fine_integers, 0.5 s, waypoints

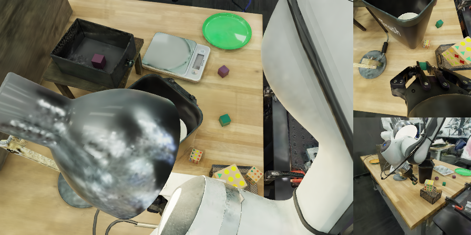R 436 220 82, 7 -56 -83, -100 0 -9, 25. Camera 439 331 691, 4 -44 -90, -99 -13 2
43588,22004,8150,18882,-19362,6686,2544

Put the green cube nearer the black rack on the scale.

39139,17399,16150,15329,-20449,8938,5
